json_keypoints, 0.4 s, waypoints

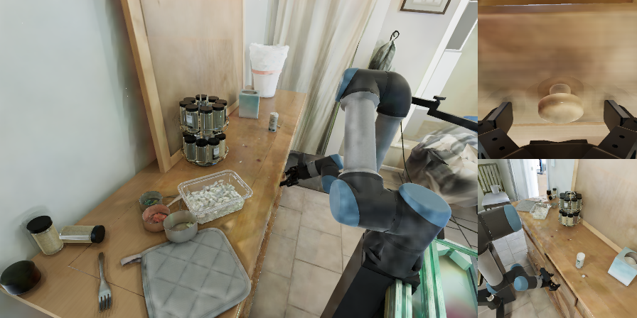R 440 -361 90, 80 12 -59, 15 -99 0, 85. Camera 231 607 806, 36 -76 -54, -89 -46 6
{"arm": {"points": [344.6, -376.0, 160.5, 432.1, -309.4, 89.4, 448.3, -413.0, 89.7]}}

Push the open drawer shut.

{"arm": {"points": [360.7, -373.7, 160.3, 448.3, -306.9, 89.4, 464.7, -410.6, 89.8]}}
